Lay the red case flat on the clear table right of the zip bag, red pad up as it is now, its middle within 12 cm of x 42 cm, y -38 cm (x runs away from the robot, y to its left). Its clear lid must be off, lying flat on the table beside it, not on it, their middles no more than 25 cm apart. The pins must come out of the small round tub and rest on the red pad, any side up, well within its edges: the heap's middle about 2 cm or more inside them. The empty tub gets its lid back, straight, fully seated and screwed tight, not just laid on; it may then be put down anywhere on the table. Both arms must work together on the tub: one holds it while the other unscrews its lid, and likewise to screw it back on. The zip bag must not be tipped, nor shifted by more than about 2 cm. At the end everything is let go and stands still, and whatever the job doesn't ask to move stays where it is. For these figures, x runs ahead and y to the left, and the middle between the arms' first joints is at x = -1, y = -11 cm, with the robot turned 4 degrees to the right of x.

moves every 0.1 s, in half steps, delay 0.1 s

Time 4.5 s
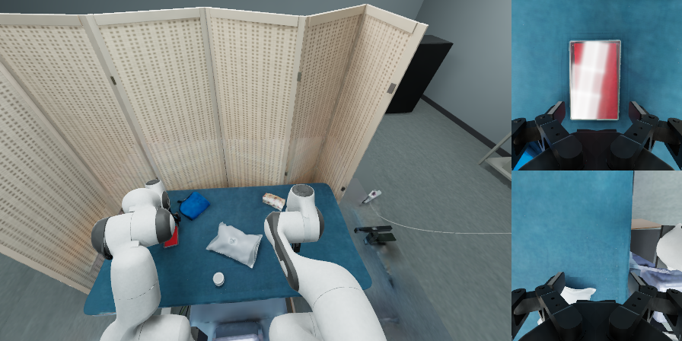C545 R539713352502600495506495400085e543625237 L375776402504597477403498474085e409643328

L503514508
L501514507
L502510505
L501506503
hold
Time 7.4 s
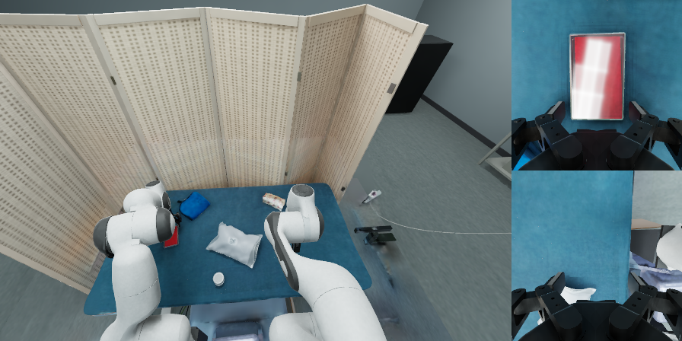C545 R539713352502600495506495400085e543625237 L375780403506597478403500475085e408645330

L498522504
L497516505
L497514505
L496512504
L496512504
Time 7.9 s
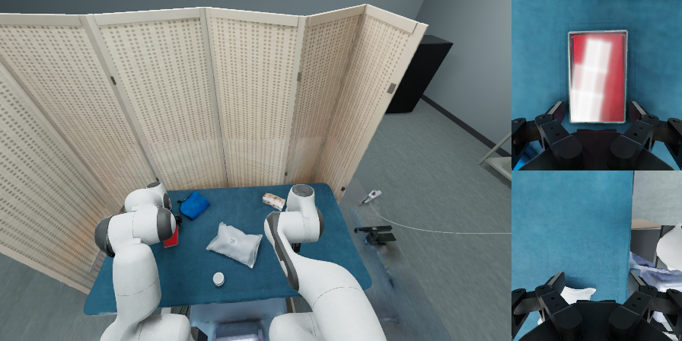C545 R539713352502600495506495400085e543625237 L376782403506597478403500475085e408646331

L496510503
L498506504
L500502504
L500500504
L500498504
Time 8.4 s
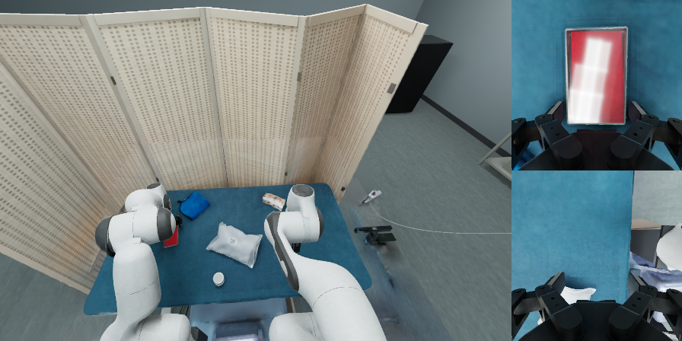C545 R539713352502600495506495400085e543625237 L375783403506597478403500475085e407647331

hold
hold
hold
hold
hold
L501500498498500499460
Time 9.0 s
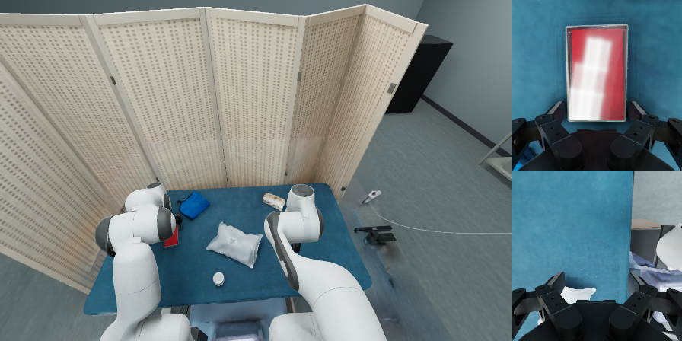C545 R539713352502600495506495400085e543625237 L375783404506598479403500475085e407647331

L501500498498500499460
L501498498498500499460
L502502496498500499460
L503502495498500499460
L502502496500500500460
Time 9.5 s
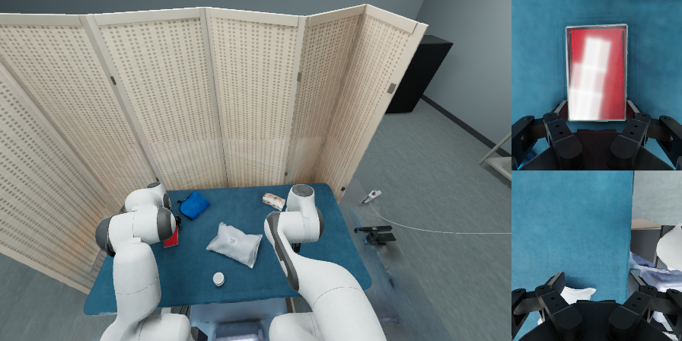C545 R539713352502600495506495400085e543625237 L375783404506597478403500475073e407647331

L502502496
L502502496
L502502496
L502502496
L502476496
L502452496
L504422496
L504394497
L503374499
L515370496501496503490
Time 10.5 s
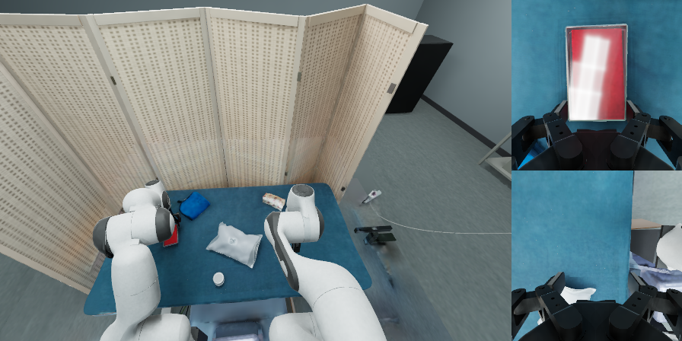C545 R539713352502600495506495400085e543625237 L376775404508597478403502475073e408643328

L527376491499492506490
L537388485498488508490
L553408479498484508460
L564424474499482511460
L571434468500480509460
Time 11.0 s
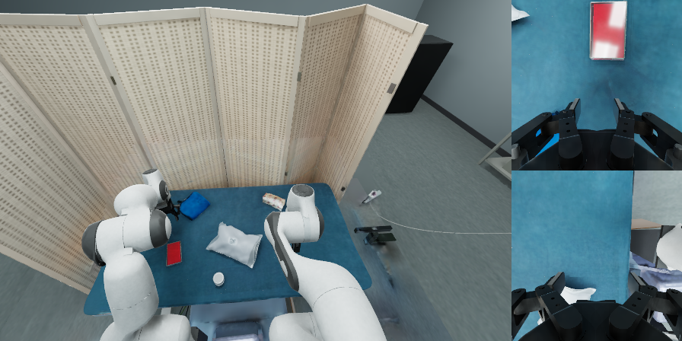C545 R539713352502600495506495400085e543625237 L384758405511597478405504469039e409636321

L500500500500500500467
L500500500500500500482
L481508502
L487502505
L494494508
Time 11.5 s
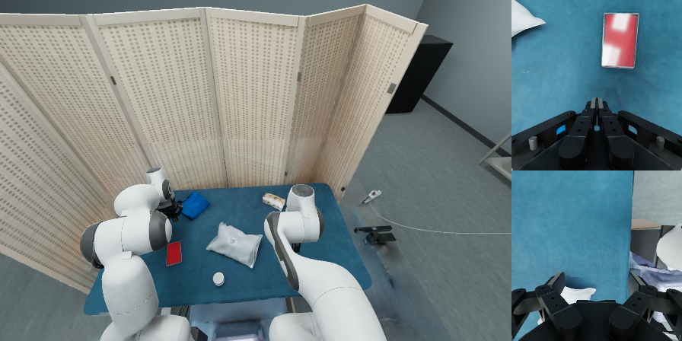C545 R539713352502600495506495400085e543625237 L389756404511597478406503466002e411634319

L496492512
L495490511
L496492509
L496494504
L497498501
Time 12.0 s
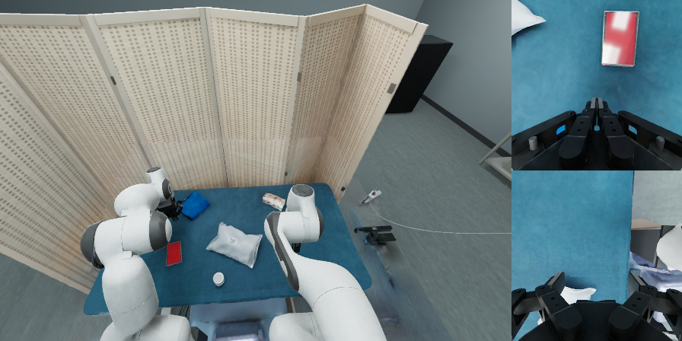C545 R539713352502600495506495400085e543625237 L388755405511597478406503466002e411634319

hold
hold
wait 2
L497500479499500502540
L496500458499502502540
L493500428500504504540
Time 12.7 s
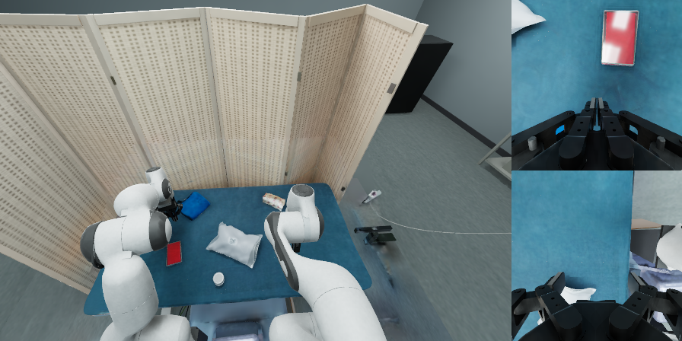C545 R539713352502600495506495400085e543625237 L388755405511597478406503466010e411634318

L491498402500508504540
L490492399502510505540
L489500392504512506540
L489512392504512506533
L490518403504512506521
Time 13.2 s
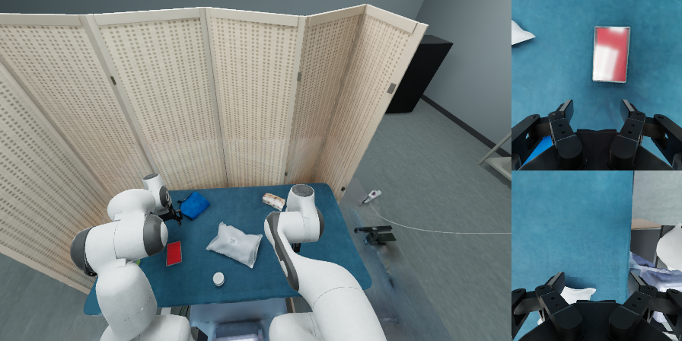C545 R539713352502600495506495400085e543625237 L387757393510597477406502467070e411630313

L492540418502510505509
L493554434502510505500
L493560447502510505500
L492544462502510505500
L493542474500508504500
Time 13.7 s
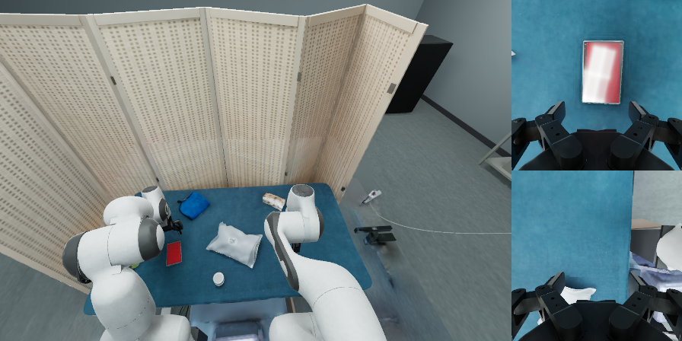C545 R539713352502600495506495400085e543625237 L387766381508597478405501469085e411628309

L492540485500508504500
L492540489500508504500
L493540492501508503500
L495538491501506503500
L497534492501506503500
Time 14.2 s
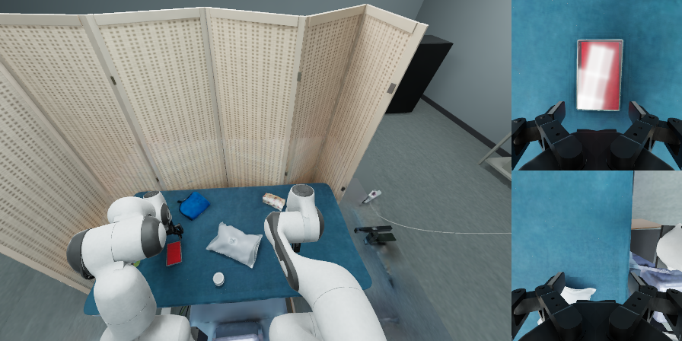C545 R539713352502600495506495400085e543625237 L386771380507597478405500470085e411629311

L499530493
L499528493
L499526493
L499520493
L499516493
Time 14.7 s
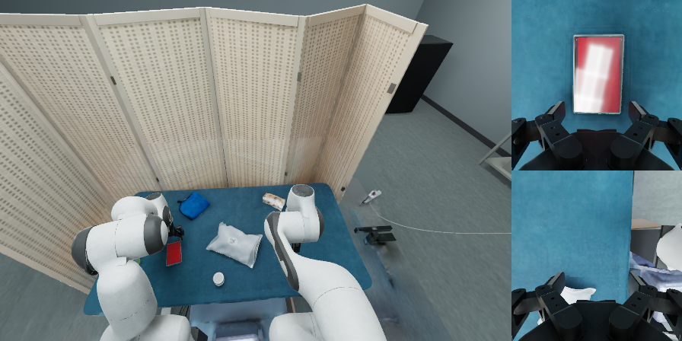C545 R539713352502600495506495400085e543625237 L386776379506597478404499471085e410631314

L501510494
L501508494
L500506496
L500506496
L501506494
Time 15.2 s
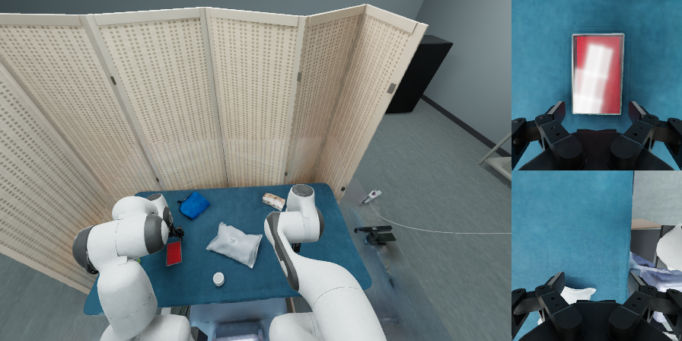C545 R539713352502600495506495400085e543625237 L385777379506597478404499471085e410632315

L501506494
L500504496
hold
hold
hold
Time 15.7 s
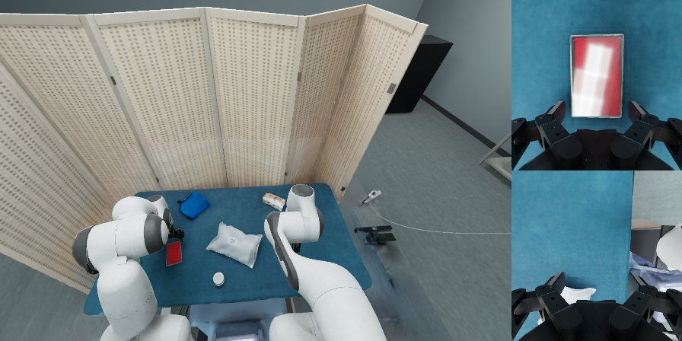C545 R539713352502600495506495400085e543625237 L386778378506597478404500473085e410632315

hold
L500508500
L500514500
L500520500
L500524500
L500526500
L500524500
L500524500
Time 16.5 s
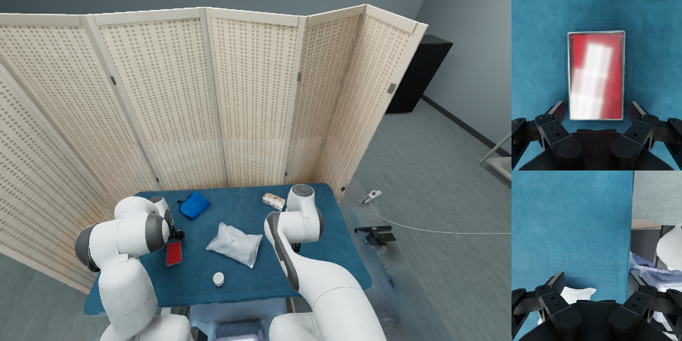C545 R539713352502600495506495400085e543625237 L385781378505597478404499473085e410633317

L501516503
L501510503
L502504505
L502500505
L502500505
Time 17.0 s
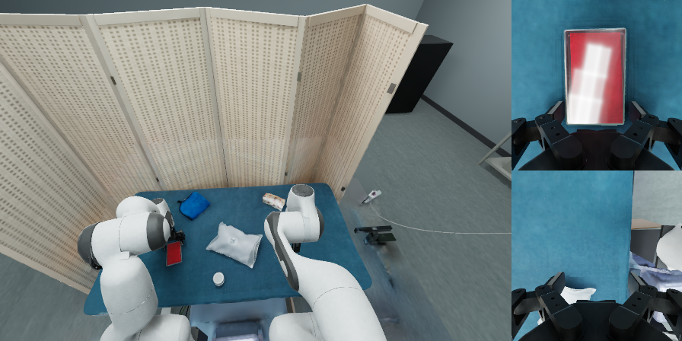C545 R539713352502600495506495400085e543625237 L385783378505597478404499473085e410634318

L502500505
L502500505
L502500505
L502500505
L500500504
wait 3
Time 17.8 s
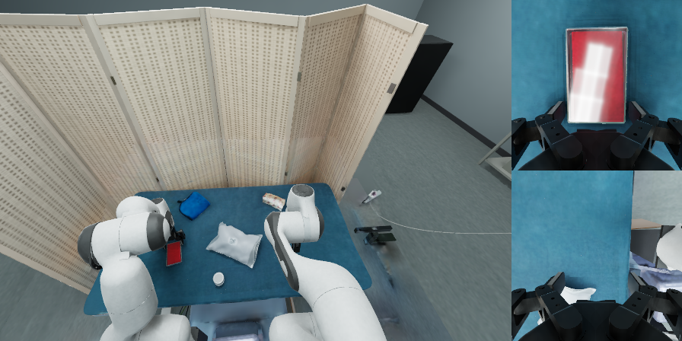C545 R539713352502600495506495400085e543625237 L386783378505598479404499473085e410634318

hold
hold
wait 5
L501498498498500499460
L501498498498500499460
L501498498498500499460
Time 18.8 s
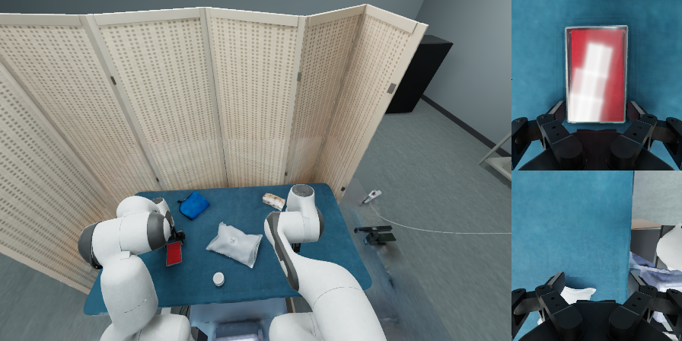C545 R539713352502600495506495400085e543625237 L386783379506597478404499473077e410634319

L499502497500500500460
L500502496500500500460
L499502497500500500460
L499502497
L499502497
L501502498
L499502497
L499502497
L499502497
L501502498
L501502498
L501502498
L501502498
L501502498
L501502498
L501502498
L501502498
L501502498
L501502498
L499502497
L501476498
L501452498
L502422496
L504392497
